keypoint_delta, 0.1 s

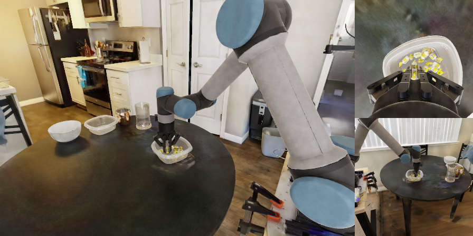R -55 519 791, 0 100 0, 98 0 21, 12. Camera 551, 0 41 91, 100 1 0

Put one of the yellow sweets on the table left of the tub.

R499457498512500503488500498
